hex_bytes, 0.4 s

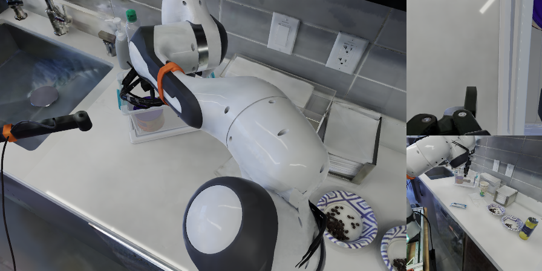R -66 710 579, -8 100 -4, -21 2 98, 50. Camera 851, 0 83 56, 100 0 0

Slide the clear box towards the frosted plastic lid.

8008007FB8117F88046F0
